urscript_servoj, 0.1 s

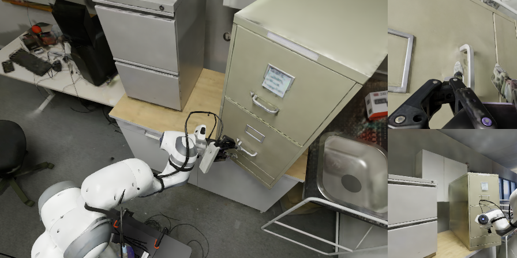R joints -19 -1 -2 -124 -97 143 6, 597 -339 239, 43 -81 -39, -48 16 -86, 36. Camera 97 -355 1103, 51 24 -83, 42 -91 0
servoj([-0.3320, -0.0145, -0.0407, -2.1634, -1.6893, 2.4910, 0.1008])
rq_move(138)

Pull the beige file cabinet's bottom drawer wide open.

servoj([-0.3568, 0.0951, -0.0643, -2.0590, -1.7154, 2.5305, 0.1091])
rq_move(139)
